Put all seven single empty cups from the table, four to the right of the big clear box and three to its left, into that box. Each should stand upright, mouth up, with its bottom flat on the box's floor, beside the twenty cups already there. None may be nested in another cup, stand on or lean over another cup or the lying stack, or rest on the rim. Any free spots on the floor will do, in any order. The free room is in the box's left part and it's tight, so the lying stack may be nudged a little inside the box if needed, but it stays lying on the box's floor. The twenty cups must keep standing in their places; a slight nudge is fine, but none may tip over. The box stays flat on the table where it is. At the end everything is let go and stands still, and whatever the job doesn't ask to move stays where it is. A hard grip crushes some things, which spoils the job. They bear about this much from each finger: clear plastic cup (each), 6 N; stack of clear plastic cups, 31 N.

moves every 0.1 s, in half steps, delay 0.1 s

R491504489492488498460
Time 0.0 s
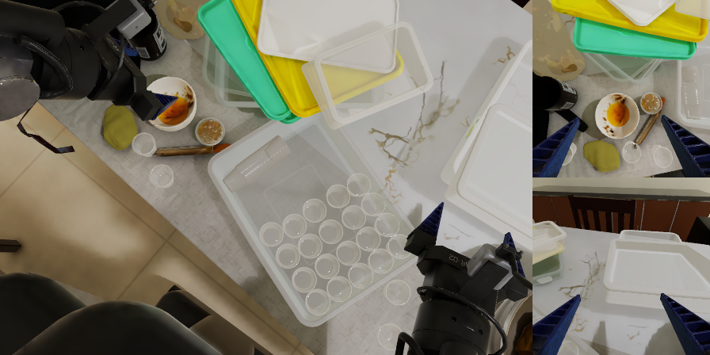C577 R580664274542531585590498457104e528648153 L456662330544582536565499424103e389641271

R480508477483478499460
R480508470477472498470
R480508473477470498489
R482506473478470495500
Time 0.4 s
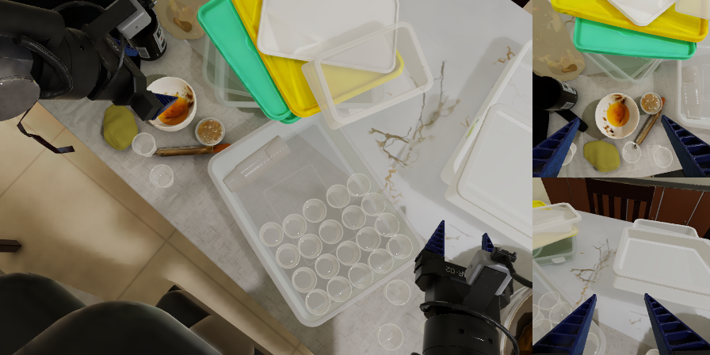C577 R575667269525544586597494475061e541640147 L456662330544582536565499424103e389641271

R482504476478470495500
R482506476478468495500
R483506478478468495500
R487506477476470497500
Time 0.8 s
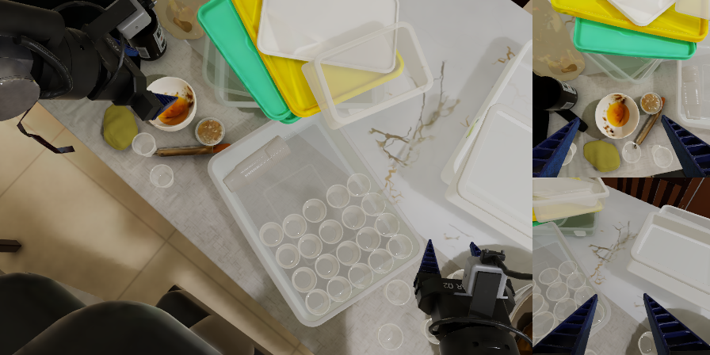C577 R570668264506557582599490500060e557625143 L456662330544582536565499424103e389641271

R487506477477472498500
R487508477477470498500
R485510477476470497500
R486508476478470495500
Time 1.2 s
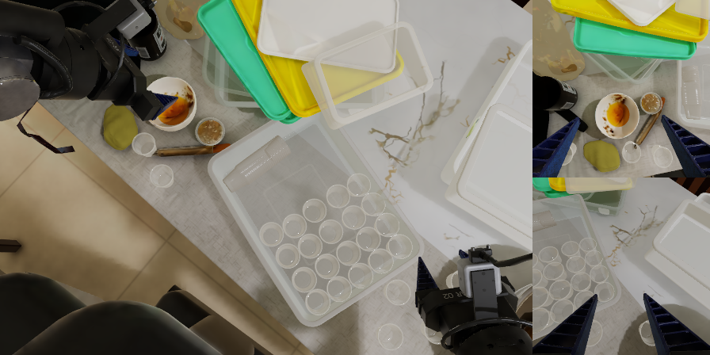C577 R566670259490570571597491523060e569612146 L456662330544582536565499424103e389641271

R484508475477470498500
R486510476477472498500
R485508477479470497500
R484508475479472497500
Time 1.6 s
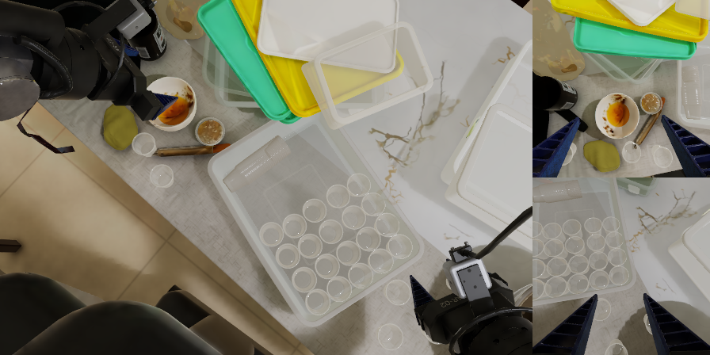C577 R561672254476580555589495545060e576605152 L456662330544582536565499424103e389641271

R486506478482476498500
R488506482484482498500
R491504487492490498500
R491504489
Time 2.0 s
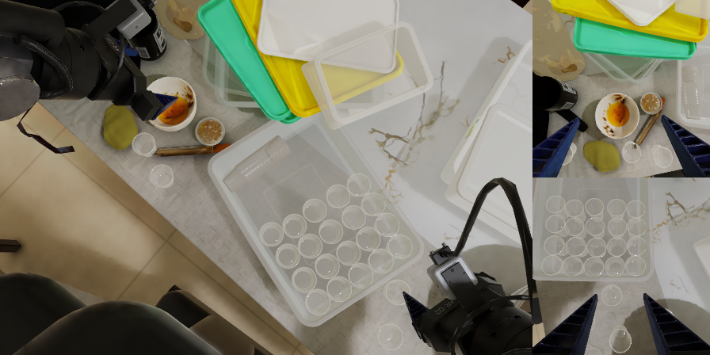C577 R559673250471586543582499557060e578604156 L456662330544582536565499424103e389641271

R490504488
R491504487498498501500
R492502488
R493502490
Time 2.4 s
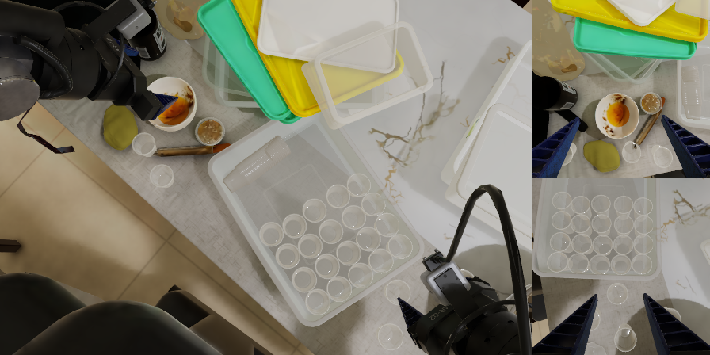C577 R557674247470586542582500558060e578603155 L456662330544582536565499424103e389641271

R496502493
R499500498
hold
hold
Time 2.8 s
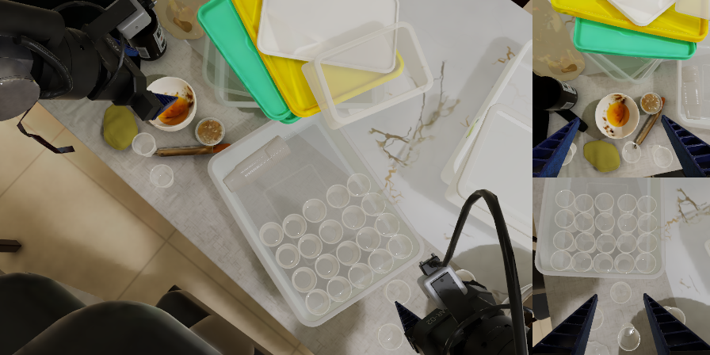C577 R556674247470586542582500558060e578604155 L456662330544582536565499424103e389641271

R500514500496500498500
R502528499494500494500
R499542498491498494500
R501544497488500493500
R499534498491500494500
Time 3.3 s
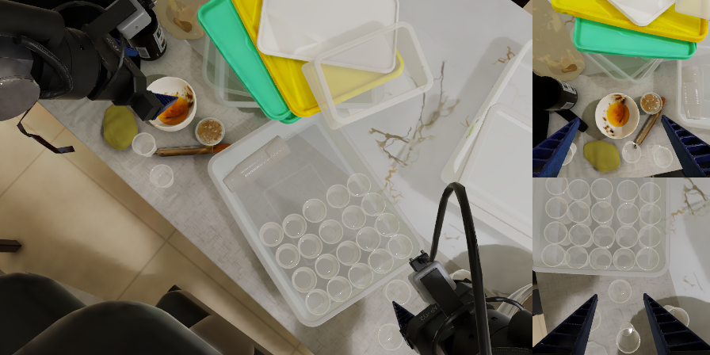C577 R557681246474590536581500558060e578607158 L456662330544582536565499424103e389641271

R500528500495500496500
R500526500
R501522497497500499500
R501518497
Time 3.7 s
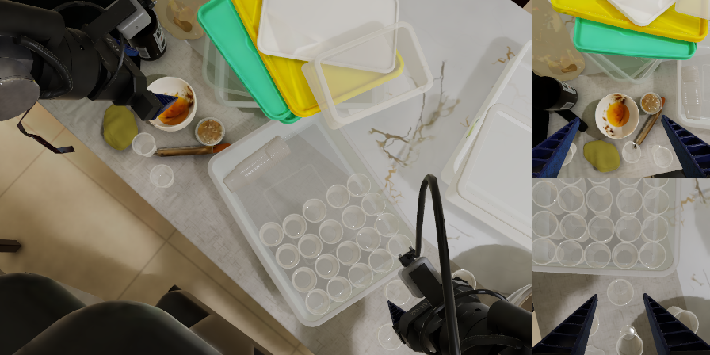C577 R556686246476591534581500558060e577611160 L456662330544582536565499424103e389641271

R500516500497500499500
R500516500
R501516502
R502516499
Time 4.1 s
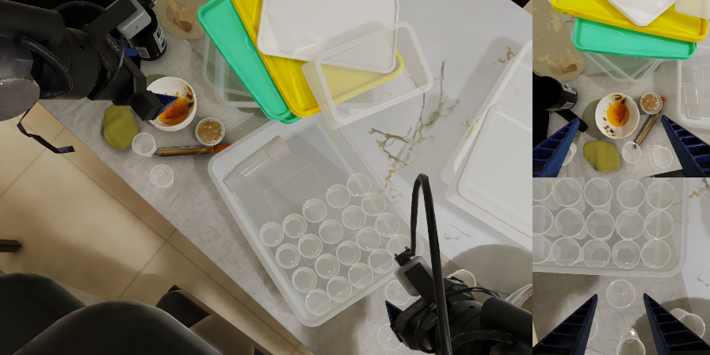C577 R556689246476591533581500558060e577613161 L456662330544582536565499424103e389641271

R500510500
R499504498
R500502500
hold
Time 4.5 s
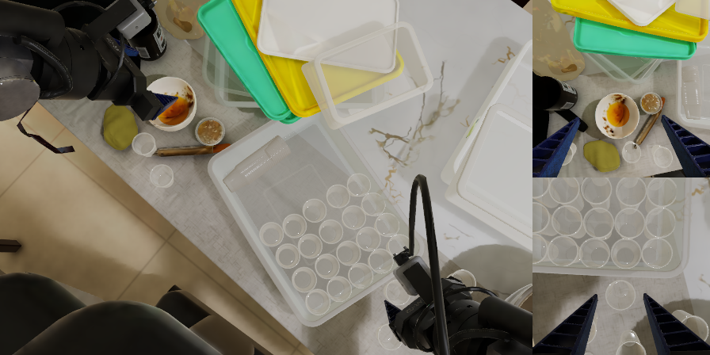C577 R556690246476591533581500558060e577614161 L456662330544582536565499424103e389641271

hold
R502512499
R502522496
R501528497
R501530497
R499524498
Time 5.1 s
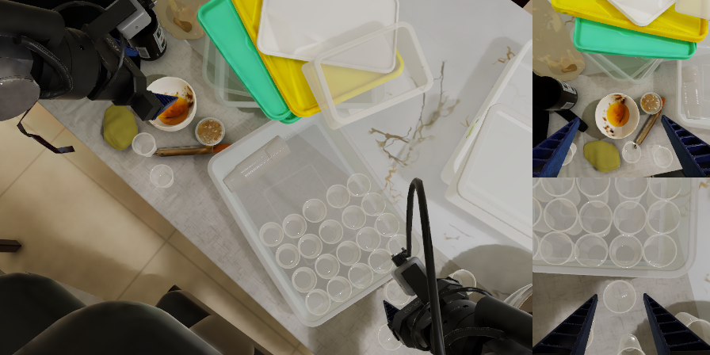C577 R557695246476591533581500559060e576616161 L456662330544582536565499424103e389641271

R499520498
R500510500500500500478
R501504497500500500478
R501500497500500500487
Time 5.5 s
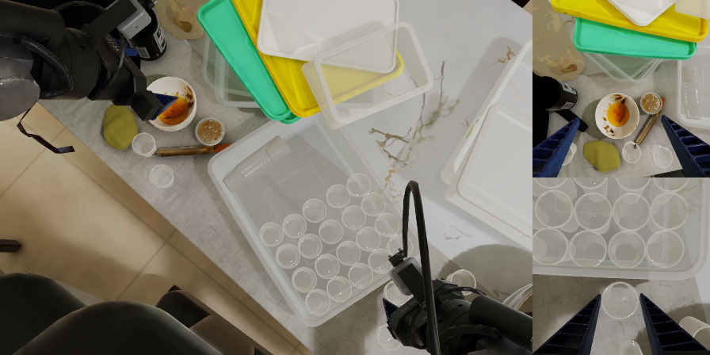C577 R557697246476591533581500558040e575617161 L456662330544582536565499424103e389641271

R500500500
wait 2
R500480500
R500462500
R502438503
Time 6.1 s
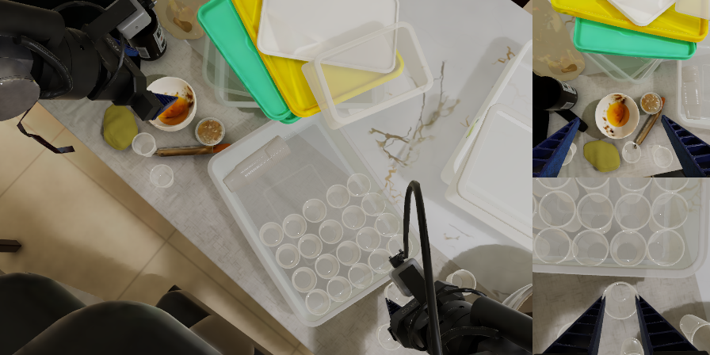C577 R557694245476592533581500558039e576615161 L456662330544582536565499424103e389641271

R499426503
R501426504
R501432504
R502460503
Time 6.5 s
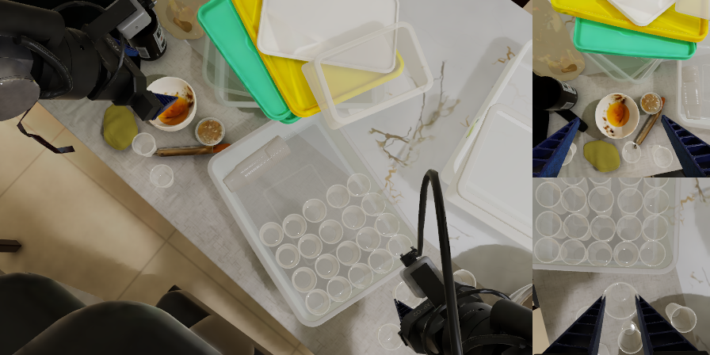C577 R556680245476591532581501558039e578609161 L456662330544582536565499424103e389641271

R502486503
hold
hold
R487498513
R475498528
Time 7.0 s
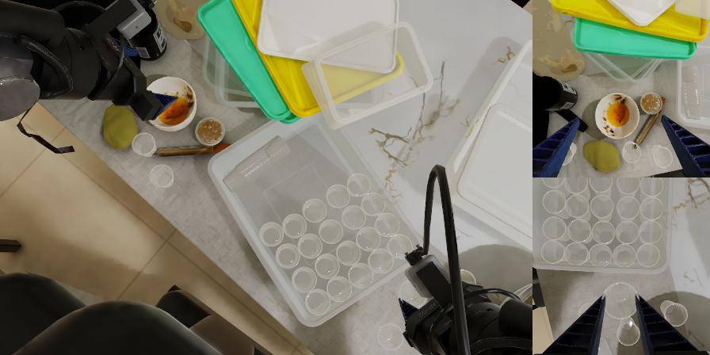C577 R556678246477592533582500558039e579609163 L456662330544582536565499424103e389641271

R460498545
R454498554500500500500
R456496550
R458496549
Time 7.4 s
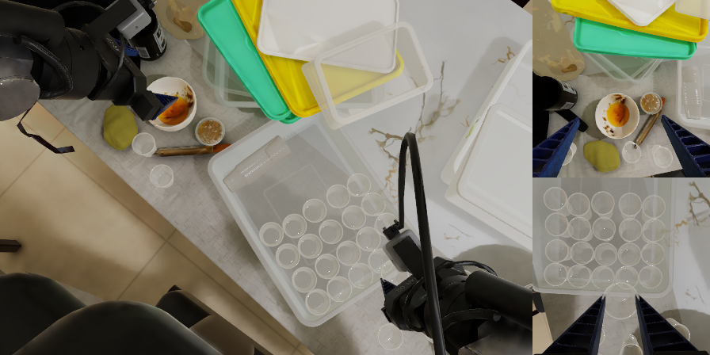C577 R548678256477592533582500558039e579615173 L456662330544582536565499424103e389641271

R458498552500502500500
R456498553
R457500555
R456502557500502500500
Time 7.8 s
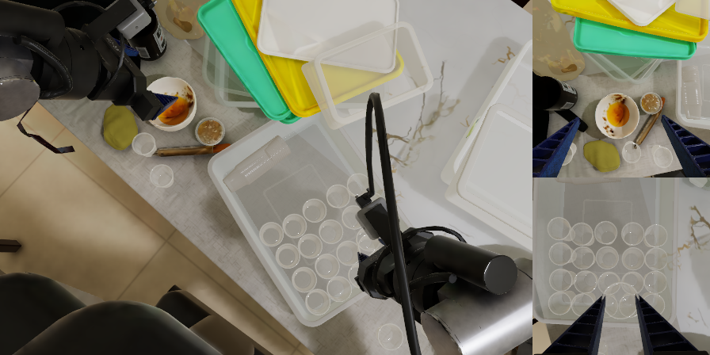C577 R539677267477592533582500557039e576621187 L456662330544582536565499424103e389641271

R459502554
R461508554
R463512560
R465514556500502500500
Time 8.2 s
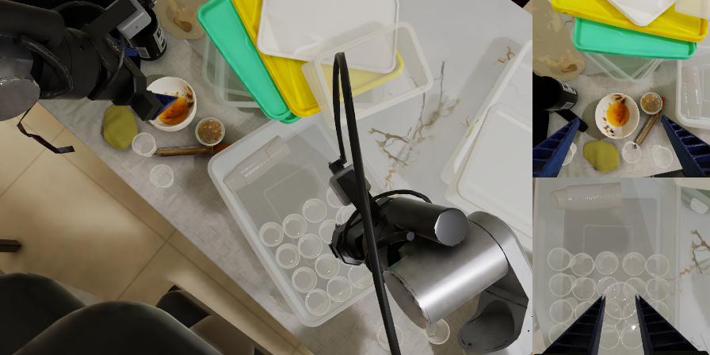C577 R531679278477591533583500556039e572625200 L456662330544582536565499424103e389641271

R471516550
R475516543
R481514536
R486512530
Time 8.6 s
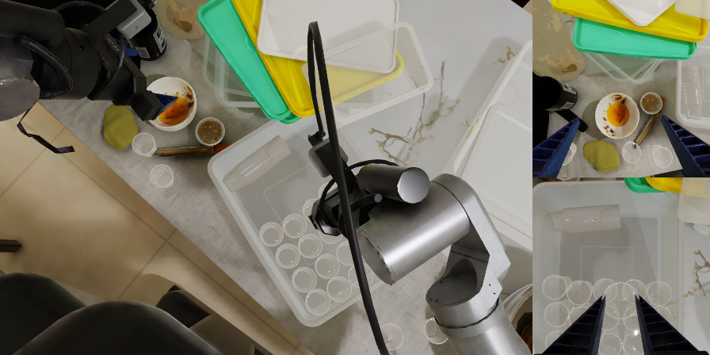C577 R525681287477591534583500556039e567627209 L456662330544582536565499424103e389641271

R488510525
R493506514
R494506513
R494506513
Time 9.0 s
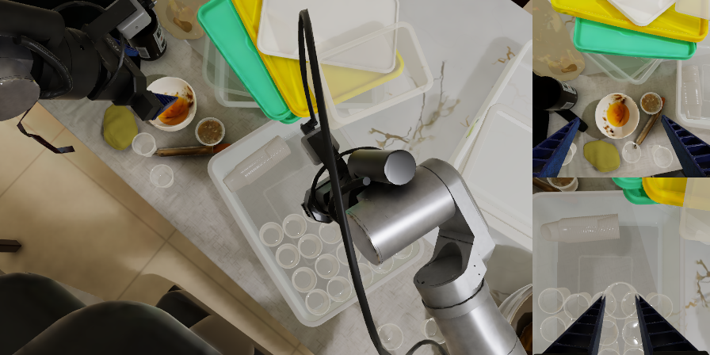C577 R524683291478591534583500555039e565627213 L456662330544582536565499424103e389641271

R493504514
R494504513
R494506513
R494506513
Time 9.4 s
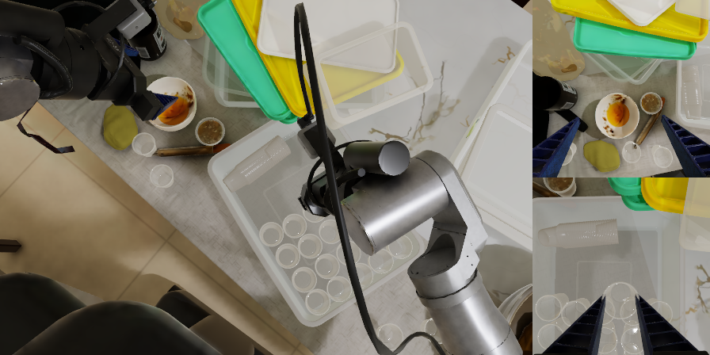C577 R522684293478591534583500555039e563627214 L456662330544582536565499424103e389641271

R497504509
R498502504
hold
hold
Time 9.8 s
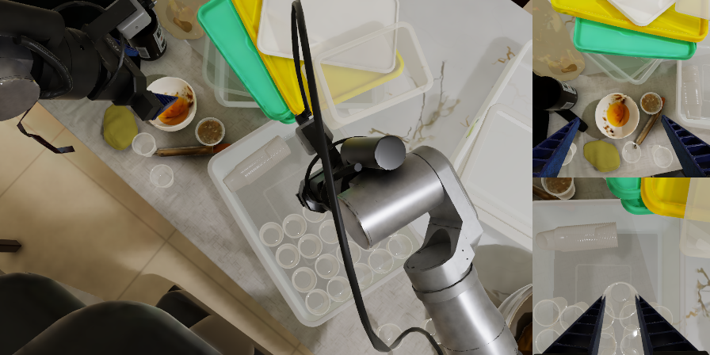C577 R522684294478591534583500556039e562628215 L456662330544582536565499424103e389641271

hold
R498516501
R498532501
R499540496
R499534496
R501528497
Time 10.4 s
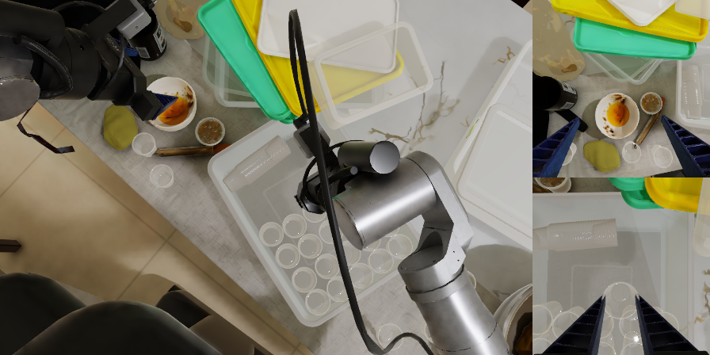C577 R522690294478591534583500556039e561630214 L456662330544582536565499424103e389641271

R499522498
R501518497
R499512498
R502512499
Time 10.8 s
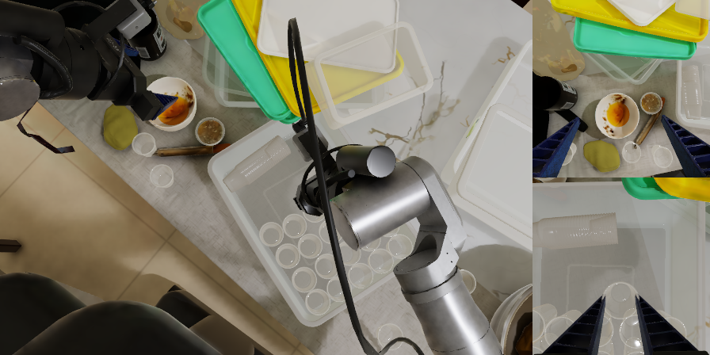C577 R522693294478591534583500556039e560631214 L456662330544582536565499424103e389641271

R500514500
R501518497
R499514498
R501508497500502500508
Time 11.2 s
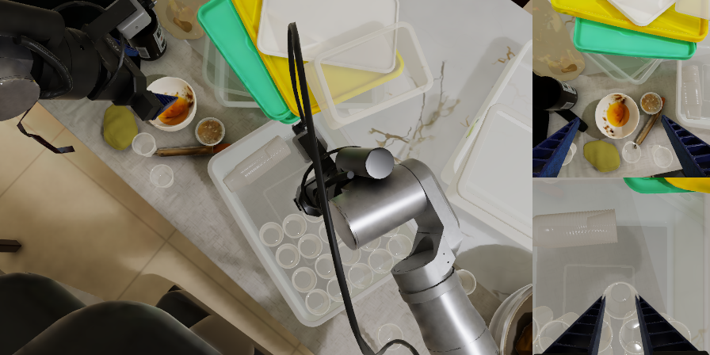C577 R522696294478591534583500556039e560632213 L456662330544582536565499424103e389641271

R500502500500502500508
R499502498500500500505
hold
hold
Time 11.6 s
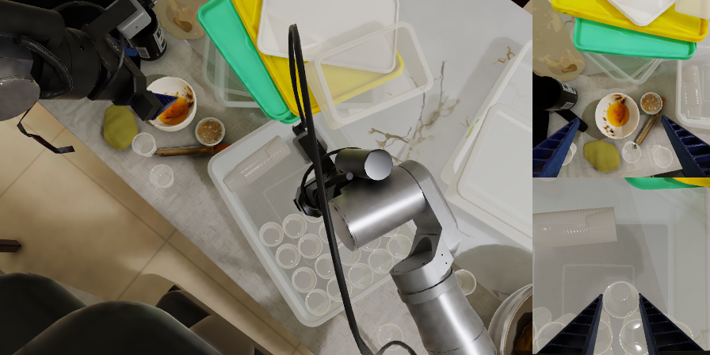C577 R522696294478591534583500555046e560632212 L456662330544582536565499424103e389641271

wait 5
R502478496
R504458492
R521442462503504501513
R534440432504506502513
R536466424504504502508
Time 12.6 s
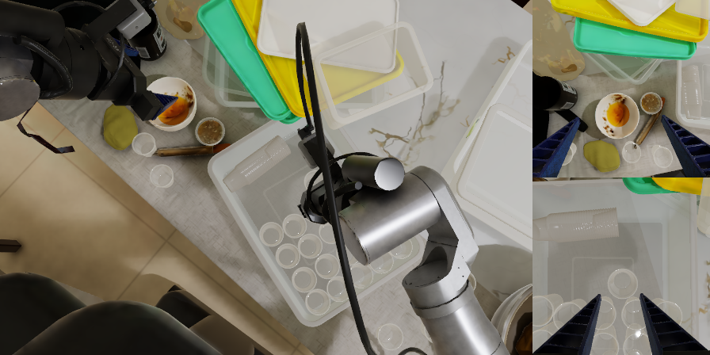C577 R526687286478591535585500553058e565630207 L456662330544582536565499424103e389641271

R530486433504504502500
R527496432502504503500
R519496456
R519496456504502502500
